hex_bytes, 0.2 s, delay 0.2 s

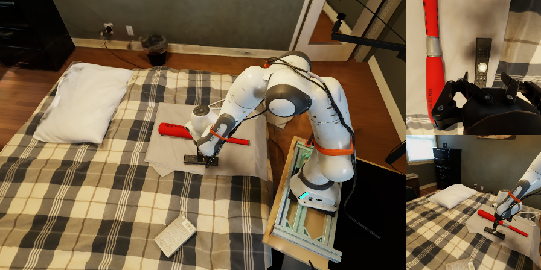R -9 1100 665, 0 100 -1, -5 -1 -100, 87. Camera 1187, 0 81 58, 100 0 0

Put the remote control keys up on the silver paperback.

7FE8028DA8047F9821000
